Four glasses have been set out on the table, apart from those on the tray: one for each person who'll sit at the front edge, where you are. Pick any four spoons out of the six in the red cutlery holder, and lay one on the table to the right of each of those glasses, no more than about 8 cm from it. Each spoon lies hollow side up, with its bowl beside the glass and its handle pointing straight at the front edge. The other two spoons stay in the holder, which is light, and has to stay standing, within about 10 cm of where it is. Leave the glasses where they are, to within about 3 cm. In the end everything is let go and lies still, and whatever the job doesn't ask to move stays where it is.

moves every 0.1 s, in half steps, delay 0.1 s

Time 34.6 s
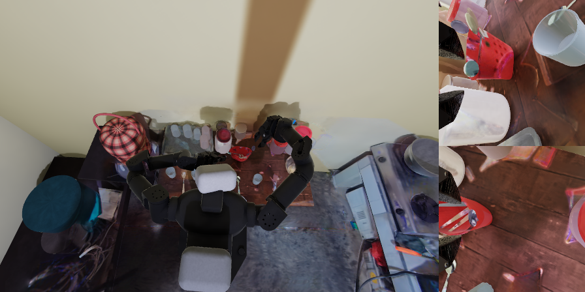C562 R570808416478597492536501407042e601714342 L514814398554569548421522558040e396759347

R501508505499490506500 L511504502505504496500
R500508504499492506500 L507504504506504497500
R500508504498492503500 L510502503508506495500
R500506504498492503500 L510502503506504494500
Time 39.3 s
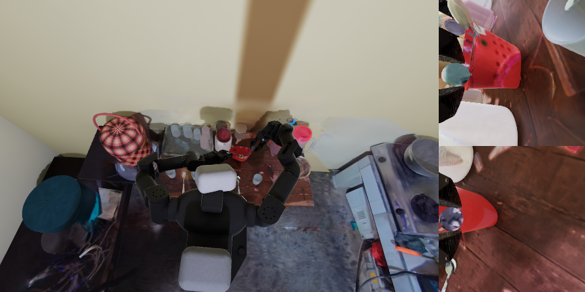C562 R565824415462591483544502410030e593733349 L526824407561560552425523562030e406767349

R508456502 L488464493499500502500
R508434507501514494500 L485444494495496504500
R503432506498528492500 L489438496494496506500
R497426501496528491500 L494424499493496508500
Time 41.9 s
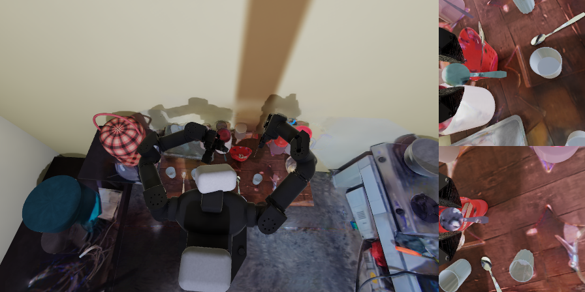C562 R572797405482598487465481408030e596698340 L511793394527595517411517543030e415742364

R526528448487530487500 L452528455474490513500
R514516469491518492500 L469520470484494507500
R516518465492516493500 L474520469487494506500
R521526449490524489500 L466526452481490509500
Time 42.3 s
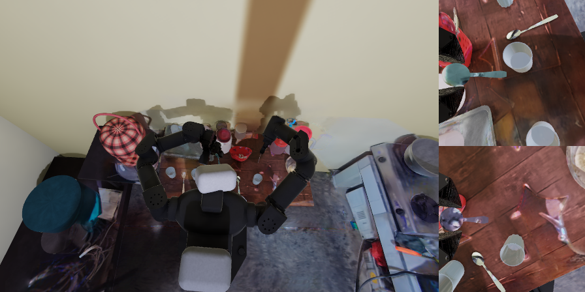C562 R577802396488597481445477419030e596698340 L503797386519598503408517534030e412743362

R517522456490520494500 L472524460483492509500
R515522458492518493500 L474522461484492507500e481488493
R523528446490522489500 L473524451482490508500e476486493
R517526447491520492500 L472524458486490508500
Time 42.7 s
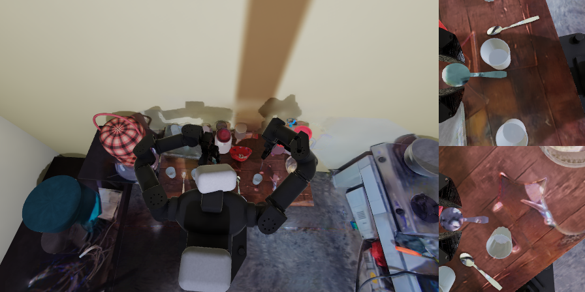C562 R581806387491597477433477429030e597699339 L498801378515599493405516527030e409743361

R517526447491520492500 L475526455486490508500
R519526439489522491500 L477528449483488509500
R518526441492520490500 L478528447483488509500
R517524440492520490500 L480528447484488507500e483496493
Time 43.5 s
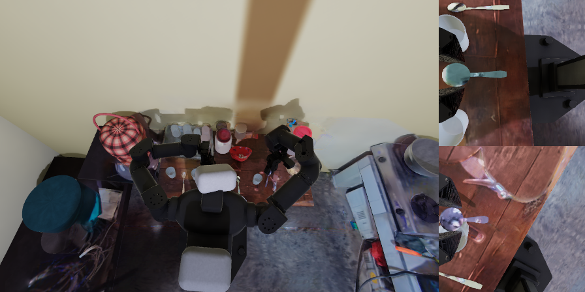C562 R588816362496594466412481457030e602702337 L491812358506596473401509507030e403745358

R522512448491518488500 L485528454484490511500
R518512450489520487500 L492538479488494509500
R517514443487528483500 L493550496488496509500e518508508
R521518449483530481500 L495554516494496506500e518504508
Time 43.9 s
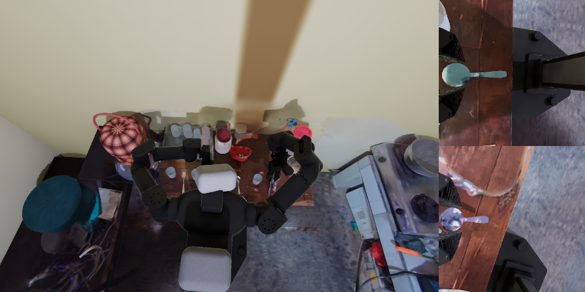C562 R591819350499591459404487473030e601701337 L489819351502593464400502500030e404748357

R519518460483530481500 L497550533502498504500
R515526479485526482500 L497544540506500501500
R514534492486524485500 L497540540507500500500
R509548517493512491500e490560529 L496540537509498501500
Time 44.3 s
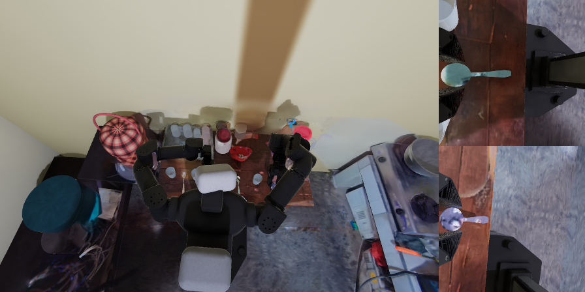C562 R593823344500586449400497495030e596704343 L488829358500594466400500500030e407749359

R507558535502502497500e502568520 L499540534511498502500
R495540527 L499524518
R499534530507502500500 L500526516504500500500
R500542544512500500500 L500538523509500501500
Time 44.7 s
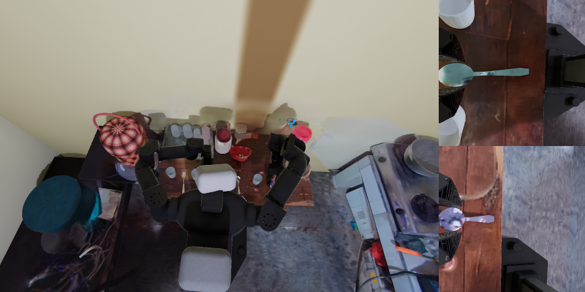C562 R594832350501587450400500499030e595714347 L488836365500596473400500499030e410751359

R500550547515500502500e514534496 L500546523510500506500
R499550541517500503500e522530490 L501544517510500511500
R500532523512502503500 L502526508505500508500
R501528514509500505500 L500524504503500506500
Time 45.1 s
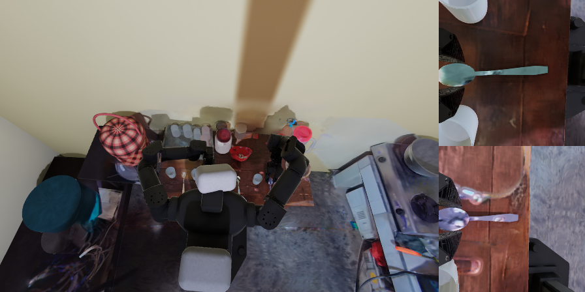C562 R594841358500591459400500498030e596719347 L488843369496598479400496499030e413753360

R503532515509500508500 L498526511506500506500
R502532513509502508500 L499528506506500506500
R500522507506502506500 L498518503
R500518504504500505500 L499514502501500503500
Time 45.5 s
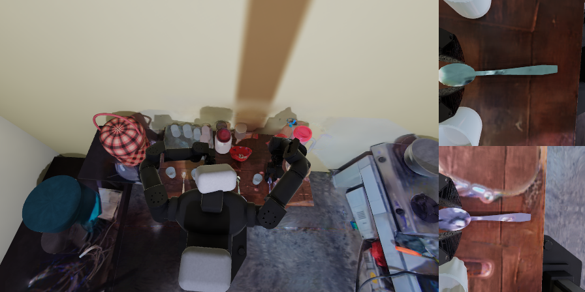C562 R594846361496593464400495498029e599722345 L488847371492598483400492499029e416755360

R500518507505500503500 L498516503502500504500
R501518505505502503500 L499516502
R499516502504502505500 L498512499502500504500
R500514500 L497510501
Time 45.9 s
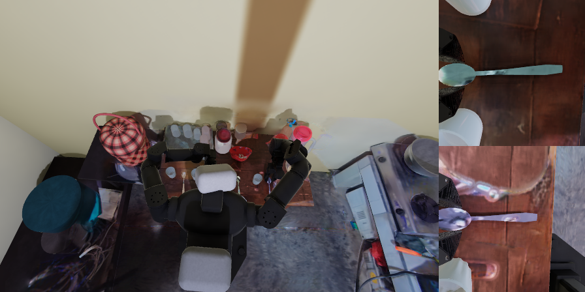C562 R594849362493594468400493498029e600723344 L488850372490598485401490499029e417756360

R500512500503500502500 L499510497e502512497
R501512503 L498510499502500501500
R502512501503500502500 L500510500
R501508503 L500504500
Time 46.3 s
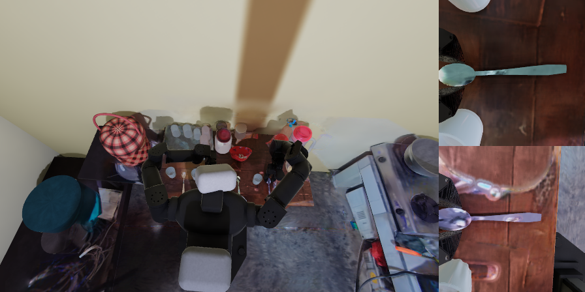C562 R594851363492595470400491498029e601724344 L488852372489598486401489499029e418757360

R501504498
hold
hold
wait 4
R500500500500500500514 L500500500501500503514
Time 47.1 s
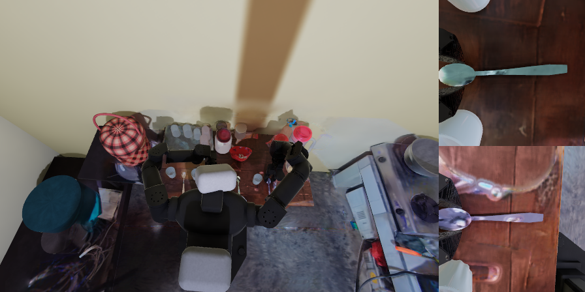C562 R594852363492595470400491498029e602724343 L488852372489598486401489499029e418757360

R500498500500500500514 L500500500502500501513
R500472500500500500511 L502472501500500500510
R502446501 L500448500
R500418507 L503420506
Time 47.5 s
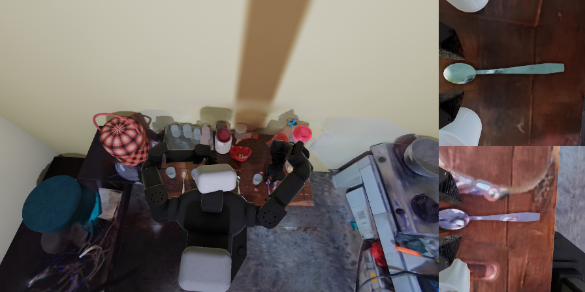C562 R594849362492595470400491498041e603722342 L488849371488598486401488499040e417756360

R500402504 L501406503
R513396505502500492500 L504398505502500489500
R527398505500500484500 L504398505501500479500
R531400502500500481500 L500396504502500478500
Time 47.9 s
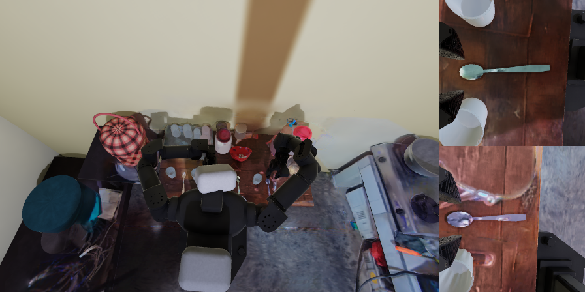C562 R596830362495595469400495498042e605710337 L488830371493599485400493499041e412749361

R533400503501500479500 L502396504502500478500
R520440502501500487500 L502438504501500487500
R507480504e501492494 L499480506
Re506506497
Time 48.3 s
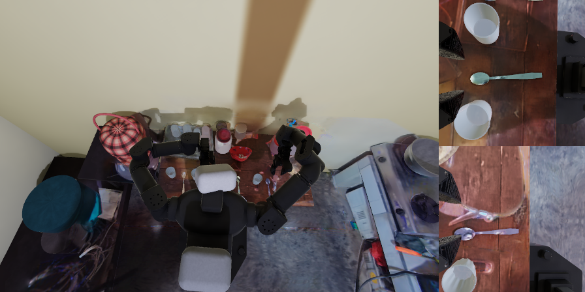C562 R601815362506595470400506498042e602699335 L489815372505599485400504499041e403743358

hold
hold
hold
hold
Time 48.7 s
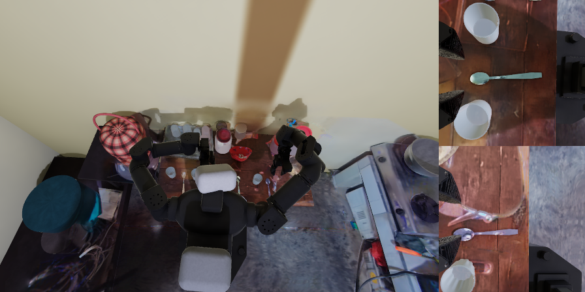C562 R601815362506595470400506498042e603700334 L488815372505599485400504499041e403743358

hold
hold
hold
hold
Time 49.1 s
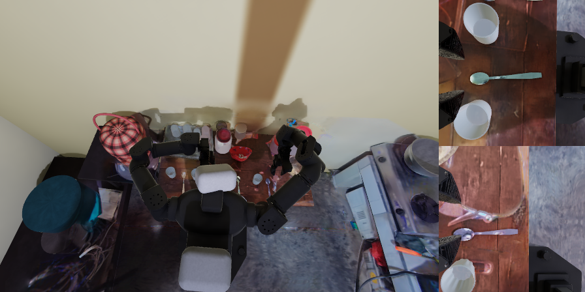C562 R601815362506595469400506498042e603700334 L488815372505599485400505499041e403743358

hold
hold
hold
hold
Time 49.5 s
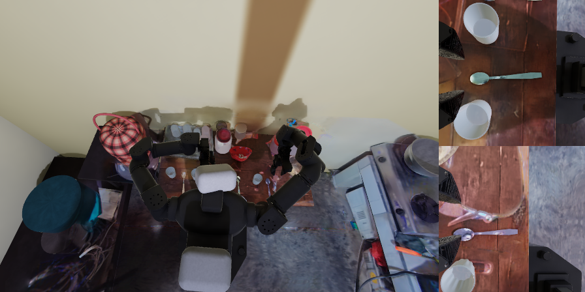C562 R601815362506595469400506498042e603700334 L488815372505599485400504499041e403743358

hold
hold
hold
hold
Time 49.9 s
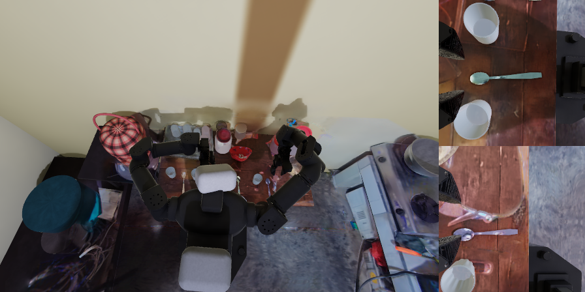C562 R601815362506595469400506498042e603700334 L488815372505599485400504499041e403743358

done
